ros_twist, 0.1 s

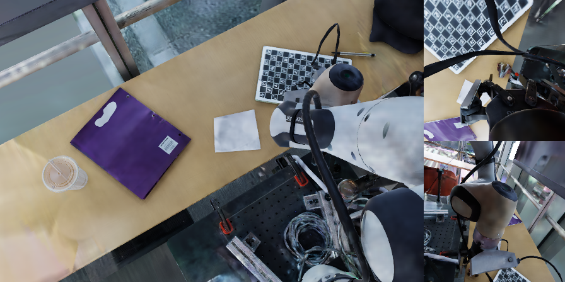R 413 -179 60, -1 2 -100, -98 -21 1, 72. Camera 298 184 989, 22 -12 -97, -48 -88 0

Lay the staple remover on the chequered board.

twist: {linear: {x: -0.001, y: -0.001, z: -0.066}, angular: {x: 0.00, y: 0.00, z: 0.00}}
gripper: {position: 0.072}
